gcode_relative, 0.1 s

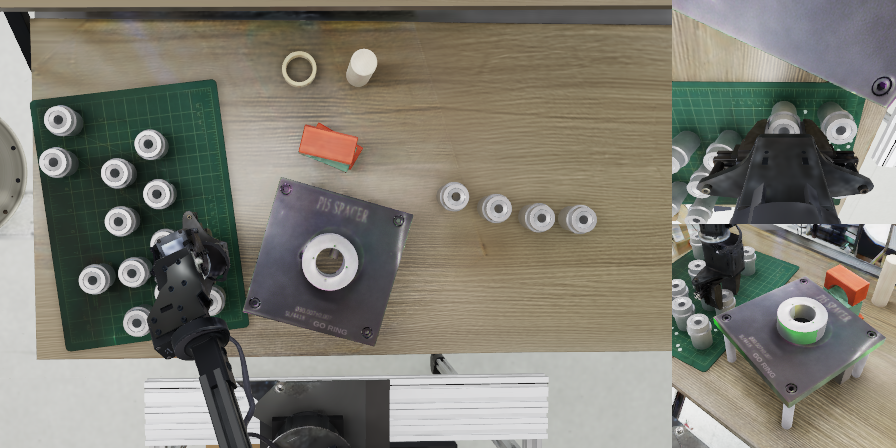R 240 114 61, 0 -1 -100, -99 -12 0, 30. Camera 311 2 866, -5 -5 -100, -1 -100 5

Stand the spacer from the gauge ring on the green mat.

G91 G1 X0.2 Y0.1 Z-1.2 A-0.1 B0.1 C0.0 S0.0
